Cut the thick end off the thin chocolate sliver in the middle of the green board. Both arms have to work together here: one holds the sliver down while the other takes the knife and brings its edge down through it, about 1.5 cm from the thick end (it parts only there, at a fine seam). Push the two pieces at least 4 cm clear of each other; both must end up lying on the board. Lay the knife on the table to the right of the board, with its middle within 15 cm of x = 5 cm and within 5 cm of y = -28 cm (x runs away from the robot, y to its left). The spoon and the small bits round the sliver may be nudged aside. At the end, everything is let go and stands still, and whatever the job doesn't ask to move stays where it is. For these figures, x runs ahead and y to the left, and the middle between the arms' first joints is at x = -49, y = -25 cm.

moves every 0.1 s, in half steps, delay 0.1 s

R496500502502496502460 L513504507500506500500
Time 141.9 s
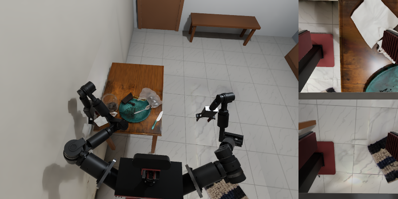C557 R619805394498600502600502493088e643774346 L397794388499600498506502600088e444760366

R492502503502494502460 L525506518502514500500
R480502505506488504460 L554514534500530498500
R470502508508482505460e521496491 L575522547500540498500e554490464
R459502513513474507462e525496486 L598528559500552498500e549498461
R453502517515468509475 L611532565500558496500
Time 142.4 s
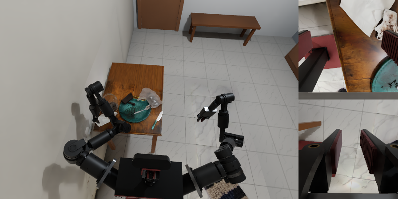C557 R613804397493600507600507504017e644774344 L408798395499600496528504596087e449761361

R443504518517464511493 L616532554498560496500
R439504520517462513500 L615530540498560498500
R437504520519462513500e513510479 L620526524498560500500
R437504518519464513500e513510479 L625524509498558500500
R439504518517462513500 L628522499500558498500
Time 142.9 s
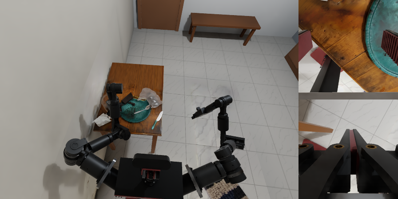C557 R598804403478596519591513538000e646777340 L438805406500600495572504569087e446768356

R439504518517462513500 L630518497500558496500
R437504518517464513500 L632518497498558498500
R437504518517464513500 L634518497500558498500
R437504518517464513500 L634518497500558496500
R437506518517462513500 L634516497498556496500
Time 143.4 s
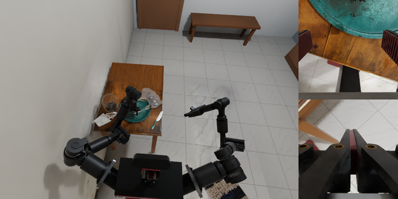C557 R582804409460588525570512570000e646779336 L470811404498600493597503525087e445768356

R437506518517462513500 L634514497500556498500
R437504518517464515500 L636514497500556498500
R439504516515466513500 L630514497500552498500
R443504516513468511500 L626512497500550496500
R453502513511474509500 L604508499500540498500
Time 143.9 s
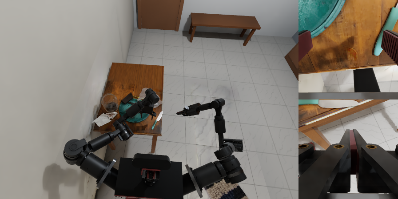C557 R567806413443579521541505591000e643782335 L503817403497600491597501475087e451754361

R463502511509480509500 L586504500500528498500
R474504506506486506500 L556500502502516498500
R484504503502492504500 L530496506504506500500
R492502501 L516496501
L508494503
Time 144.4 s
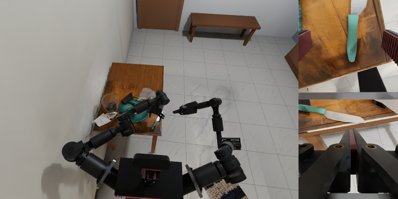C557 R559806416435574518527501596000e641781337 L518819403496600492590500457087e459736363

L508494501
R500502496 L508496499
L508496499
L508494499
L506496500
